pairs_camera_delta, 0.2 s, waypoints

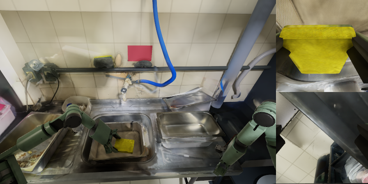R 378 346 613, -6 80 60, 70 -39 59, 75. L -117 303 755, 51 67 54, 11 -67 73, 62. Base. Camera 836, 2 -80 -60

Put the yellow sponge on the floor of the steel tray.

R: position x=+0 y=+0 z=+0 | L: position x=+2 y=-2 z=+4 rotation rx=-0.1 ry=-0.8 rz=-1.1 grip=-5 | base forward=+0 left=+0 turn_left=+0.0
